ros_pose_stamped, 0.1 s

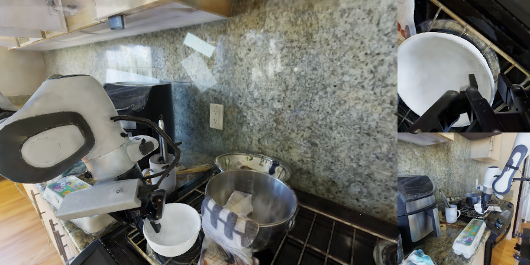R 493 -164 76, 23 -17 -96, -56 78 -27, 33. Camera 304 -472 427, 72 61 -33, 65 -76 0
pose: {position: {x: 0.4926, y: -0.1644, z: 0.0760}, orientation: {x: -0.306, y: 0.941, z: -0.118, w: 0.083}}
gripper: {position: 0.0330}

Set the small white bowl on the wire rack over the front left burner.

pose: {position: {x: 0.4909, y: -0.1636, z: 0.0772}, orientation: {x: -0.306, y: 0.941, z: -0.118, w: 0.085}}
gripper: {position: 0.0317}
